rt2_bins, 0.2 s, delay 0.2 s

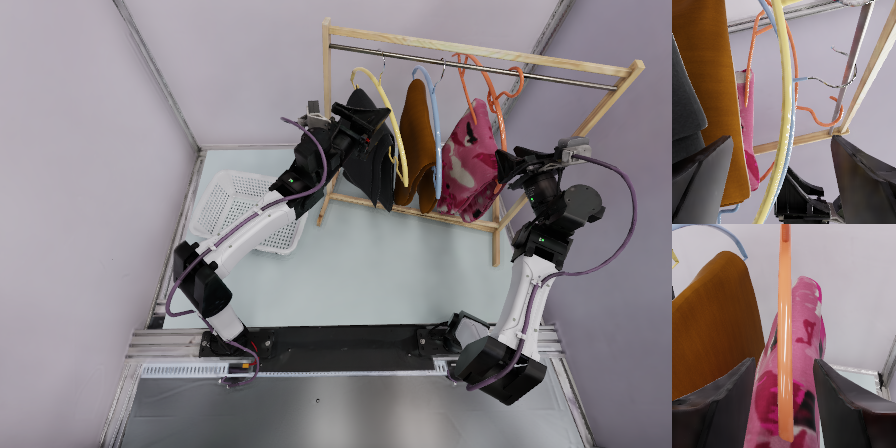R 328 -367 431, 96 20 21, 21 -98 -2, 42. L 384 -75 467, 81 -57 13, -20 -7 98, 70. Camera -166 25 958, 51 0 -86, -1 -100 0

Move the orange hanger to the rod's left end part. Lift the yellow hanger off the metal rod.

0 128 129 128 128 128 128 133 128 128 128 128 128 128 52
